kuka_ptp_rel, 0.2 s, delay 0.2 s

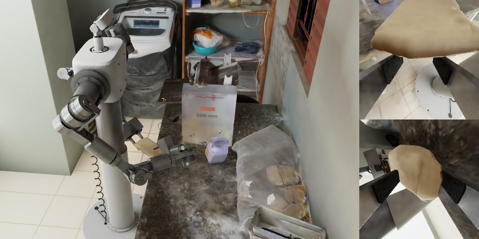R joints 133 -95 -132 -50 73 96 -8, 253 42 55, -54 54 -65, 45 -47 -76, 72. L joints -22 -100 120 -120 -9 12 52, 131 166 10, 67 -44 -59, -56 -83 -2, 55. Camera 537 -1562 1411, -8 82 -56, 99 10 0

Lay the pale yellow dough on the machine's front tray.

R: GRIP(72.7)
L: PTP_REL {A1 -0.05, A2 -0.05, A3 -0.04, A4 0.09, A5 -0.15, A6 -0.02, A7 0.10}
L: GRIP(55.1)
